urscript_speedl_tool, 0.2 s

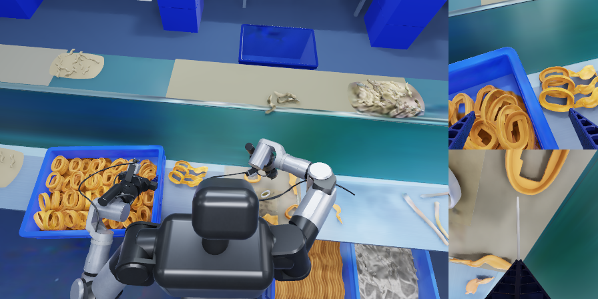R 271 1191 505, 29 95 9, -30 0 96, 1. L -332 1057 435, 21 58 78, 95 5 -30, 103. Camera 1275, 2 88 47, 100 -2 0

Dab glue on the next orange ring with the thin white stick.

speedl(in_tool([0.021, 0.009, 0.069, -0.01, 0.00, 0.01]), a=5) # right
rq_move(255) # right
speedl(in_tool([0.000, 0.000, 0.000, 0.00, 0.00, 0.00]), a=5) # left
rq_move(0) # left
